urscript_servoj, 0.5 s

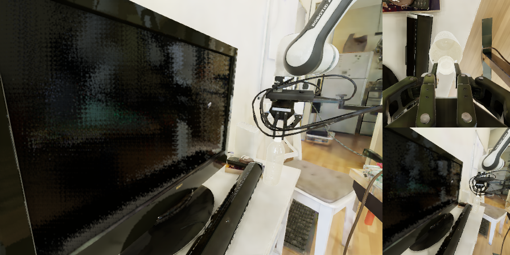R joints -14 6 -24 -147 4 155 58, 350 -284 234, 0 -1 -100, -99 15 0, 25. Camera 520 456 434, 21 -95 -25, -97 -22 2
servoj([-0.2449, 0.1066, -0.4230, -2.5733, 0.0679, 2.6977, 1.0151])
rq_move(183)

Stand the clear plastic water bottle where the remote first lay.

servoj([-0.4166, 0.1556, -0.5235, -2.3517, 0.1279, 2.5062, 0.6253])
rq_move(254)
